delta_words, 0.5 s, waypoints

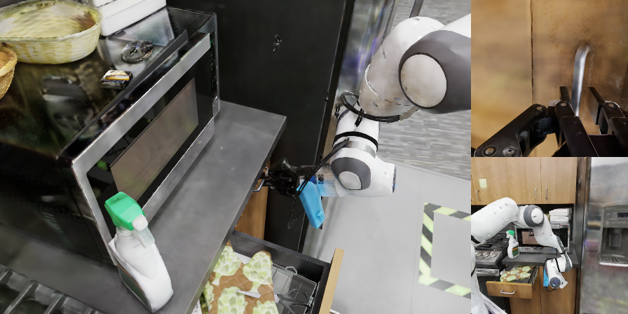R 80 788 711, -84 40 36, -37 -92 16, 25. Camera 694, 0 70 71, 100 0 0

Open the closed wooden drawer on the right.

R right 27 down 3 near 12 tipaway 0 close 25
